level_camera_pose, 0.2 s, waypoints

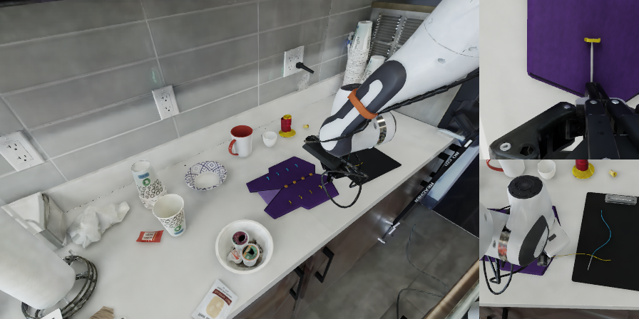R 285 611 581, 1 100 0, -50 1 87, 2. Camera 631, -4 65 76, 100 6 0
R571653395501600500450501587002

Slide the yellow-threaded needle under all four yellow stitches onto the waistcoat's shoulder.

R572653395500600500451500587000
